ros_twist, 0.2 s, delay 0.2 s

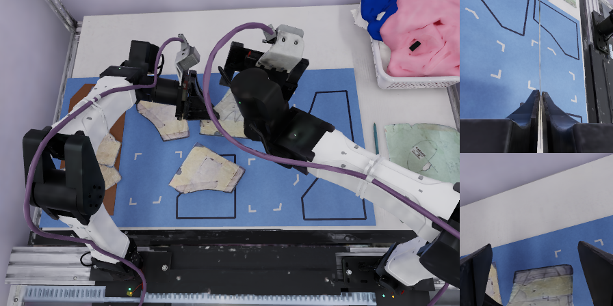R 395 0 285, 98 -2 -20, -8 -95 -29, 88. L 345 97 157, -5 -97 -24, -83 -9 54, 2. Camera 4 6 849, 33 7 -94, 3 -100 -7

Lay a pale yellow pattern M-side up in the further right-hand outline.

right_twist: {linear: {x: 0.002, y: 0.002, z: -0.010}, angular: {x: -0.02, y: 0.04, z: 0.01}}
right_gripper: {position: 0.089}
left_twist: {linear: {x: 0.002, y: 0.001, z: 0.002}, angular: {x: 0.00, y: 0.00, z: 0.00}}
left_gripper: {position: 0.000}
